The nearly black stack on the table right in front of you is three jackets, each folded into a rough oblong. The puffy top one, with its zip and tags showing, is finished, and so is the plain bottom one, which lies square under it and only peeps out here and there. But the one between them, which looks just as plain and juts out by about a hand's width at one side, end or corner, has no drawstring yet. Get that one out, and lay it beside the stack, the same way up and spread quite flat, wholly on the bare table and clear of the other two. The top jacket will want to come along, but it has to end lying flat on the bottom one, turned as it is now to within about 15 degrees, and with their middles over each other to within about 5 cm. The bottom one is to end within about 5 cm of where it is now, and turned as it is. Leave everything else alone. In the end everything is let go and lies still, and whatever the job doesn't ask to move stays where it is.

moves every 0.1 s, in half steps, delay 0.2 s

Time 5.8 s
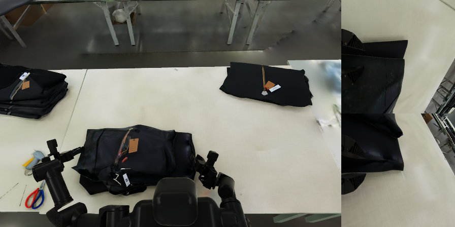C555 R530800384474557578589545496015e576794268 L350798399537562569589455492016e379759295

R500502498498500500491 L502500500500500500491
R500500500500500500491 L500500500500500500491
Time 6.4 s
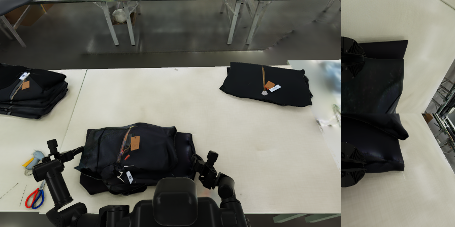C555 R530800384474557578589545496010e576794268 L351798399538562569589455492010e379759295

hold
R506498499 L500496500
R512496500 L500490500
R528494500e548484499 L498482500
R542490498e562478496 L498474500
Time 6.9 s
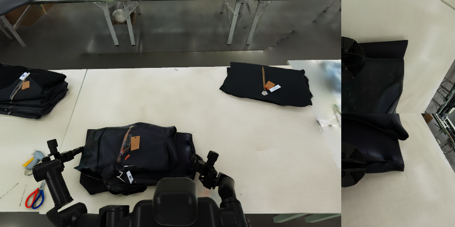C555 R530799384473557577588547497010e579793268 L351798399538562569589454492010e379759295

R568492497 L496474501
R581492498 L494478501
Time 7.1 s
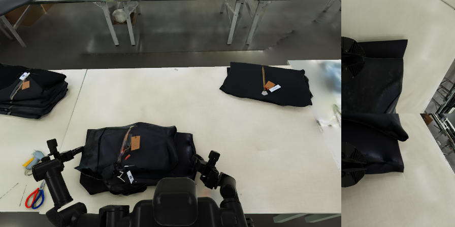C555 R533799383472557577589546497010e582792268 L351796399538562569589454492010e378758296

R603496498 L492486499
R611498497 L493494497500502500492
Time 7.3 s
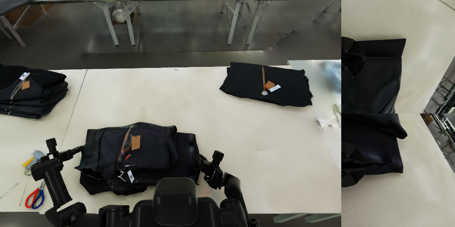C555 R540797383472557577588547498010e588789266 L351794399538562569589454492010e378757296

R623504495499506496491 L493500497
R627504494499506496491 L491500497500502500492
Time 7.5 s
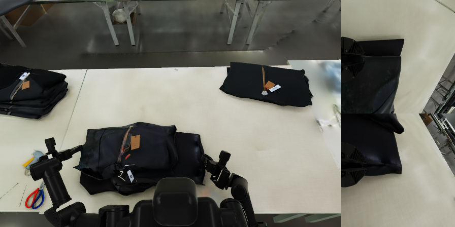C555 R552797382472557577588547498010e594785262 L350793398538562569588454492010e377756296

R631504494499506496491 L491498497
R631504494499506496491 L490498498500502502492
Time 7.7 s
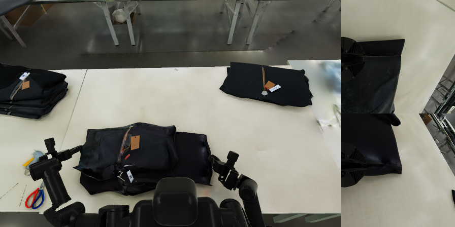C555 R561797381472557577588547497010e598782260 L350794398539561569588454491010e377756296

R631504494499506496491 L492498499
R629504494500506498491 L491500497498502502492
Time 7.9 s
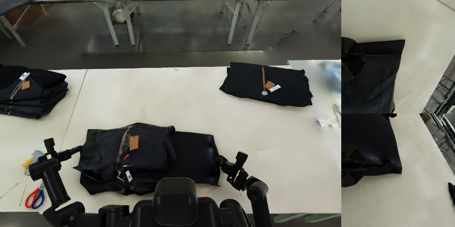C555 R575797380473557578588547497010e602777256 L349794398539561568588454490010e377755296

R629504494500508498491 L491500497500504500492
R629504494499508496491 L490498498
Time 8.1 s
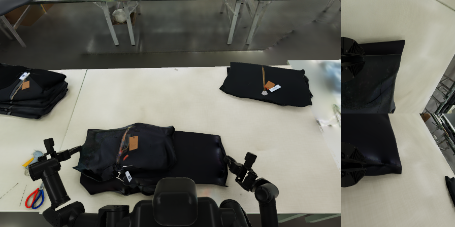C555 R584797380473557578588547497010e604775255 L349794398540562568588454490010e377755296

R629504494499508496491 L491502497
R628504492500508498491 L494500499
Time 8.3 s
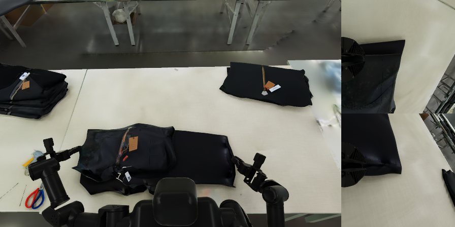C555 R599798379475557578588547494010e607771253 L348794398541561568588454489010e376754296

R626504491500508498491 L496502499
R622504491500508498491 L496504501
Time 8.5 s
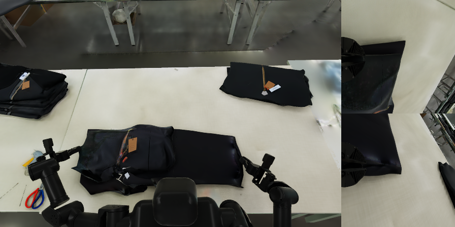C555 R611799378476557579588547493010e610768253 L347794398541561568588454489009e376754297

R622504493500508498491 L496504501
R622504493500508498491 L498506500
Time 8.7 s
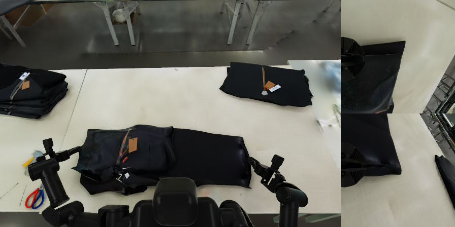C555 R620799377478557579588547491010e612766254 L347795398541561568588454489009e376754297

R620504491500506498491 L500506500
R616506492500506498491 L500508498
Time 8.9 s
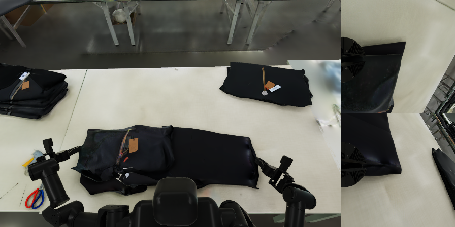C555 R632800377479557579588546490010e615763255 L347795398541561568588454489009e377754297

R610508493500508498491e522480525 L498508498
R602510492500508498491e521484529 L498508500
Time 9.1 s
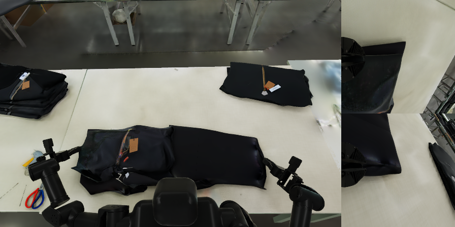C555 R643800376481557580588546488010e617760257 L347796398541561568588454488009e377754297

R594510495500506500491 L500508500
R590512496500504498491 L500508500
